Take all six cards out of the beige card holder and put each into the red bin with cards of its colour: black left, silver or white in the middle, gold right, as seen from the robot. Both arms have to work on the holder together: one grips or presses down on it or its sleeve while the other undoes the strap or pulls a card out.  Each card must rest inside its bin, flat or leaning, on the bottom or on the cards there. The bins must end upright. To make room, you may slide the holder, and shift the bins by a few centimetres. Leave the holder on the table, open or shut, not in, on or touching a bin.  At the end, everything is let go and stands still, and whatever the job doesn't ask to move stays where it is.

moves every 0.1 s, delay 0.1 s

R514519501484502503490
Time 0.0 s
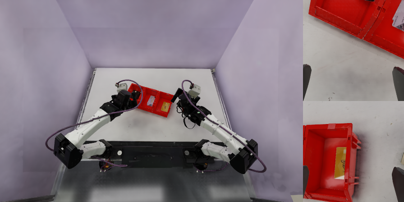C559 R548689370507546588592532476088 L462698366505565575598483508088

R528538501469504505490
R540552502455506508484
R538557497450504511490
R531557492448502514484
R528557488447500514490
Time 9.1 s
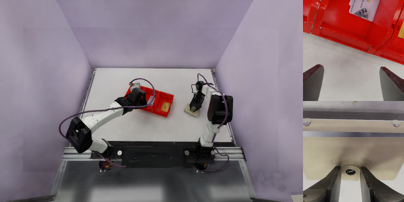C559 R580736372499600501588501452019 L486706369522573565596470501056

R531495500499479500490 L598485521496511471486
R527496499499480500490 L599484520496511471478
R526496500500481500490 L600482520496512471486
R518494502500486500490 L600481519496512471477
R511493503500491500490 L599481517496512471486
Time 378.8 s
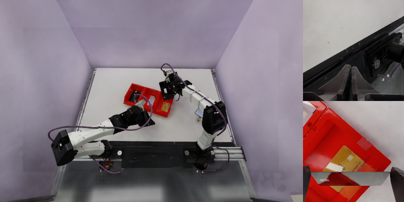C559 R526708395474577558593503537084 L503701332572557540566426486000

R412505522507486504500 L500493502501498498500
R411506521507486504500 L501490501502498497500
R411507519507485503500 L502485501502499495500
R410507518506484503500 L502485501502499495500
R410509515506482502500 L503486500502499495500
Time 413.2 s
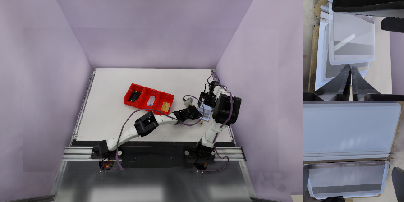C559 R606738376512599511592493462088 L595738364578539549551415488000

R504493511 L494493498498501508500
R504493511 L495489498498501507500
R504493510 L496484497499501506500
R502495507 L497482497499501505500
R501498503 L497480497500501504500
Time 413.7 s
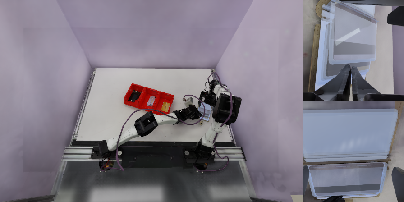C559 R607736378512599512592493462088 L595738364577543548554416489000

L498477498
L497479496
L497481495
L496483494
L496483496
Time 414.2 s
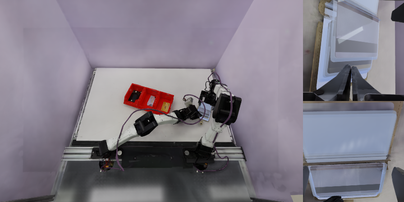C559 R607736379512599512592493462088 L594739364576545548555417490000

L497482497
L499482498
L499482498
L499482498
L499482498
L499482498
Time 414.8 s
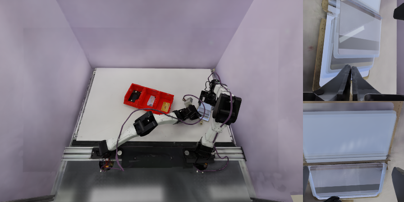C559 R607736379512599512592493462088 L593739363575546547556418490000

L501482499
L503480502502500497500
L505479503502499495500
L506479503502499494500
L506480503502499494500
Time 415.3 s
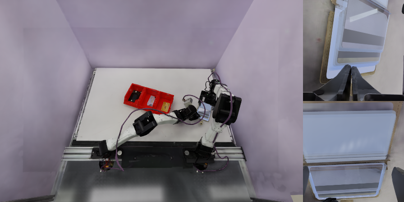C559 R607736379512598512592493462088 L592739362573550547560421490000

L506482503502500495500
L505487502502500495500
L504492501501500497500
L504495501
L502497500
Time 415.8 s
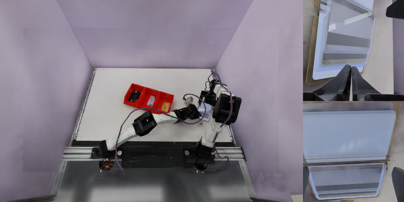C559 R607736379512598512592493462088 L593735363575546548557419489000

L502497500
L502498500
L502497500
L502498500
hold
L500503500
L499505499
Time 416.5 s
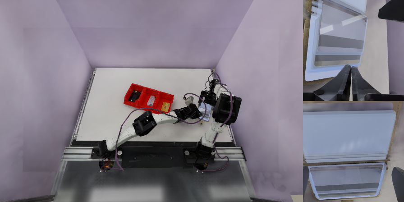C559 R607736379512598512592493462088 L594733363575544548556418488000

L499506499
L499506499
R501502502 L499506499
R502503504 L499506499
R502505505 L499506500
R502506504 L498505500
R502506503 L498506500
R502506503 L498505500
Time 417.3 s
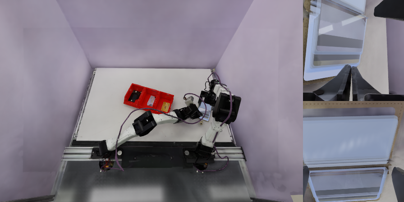C559 R607738379512599511592493462088 L594733363576544548556418488000

R501504500 L498505500
R499504497 L499505500
R498503494 L499505500
R497503492 L499504500
R497502490 L499504500
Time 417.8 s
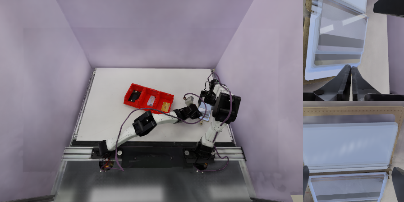C559 R608738380512598513592493462088 L594733363575545548556418489000

R497500489 L499503500
R497499490 L499503500
R497497491 L499503500
R496497490 L499503500
R496497489 L499503500
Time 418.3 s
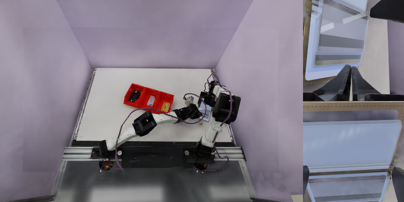C559 R607740379512599512592493462088 L594733363575545548556418489000

R496497489 L499503500
R496497488 L499503500
R497496490 L499503500
R498494492 L499503500
R499493495 L499503500
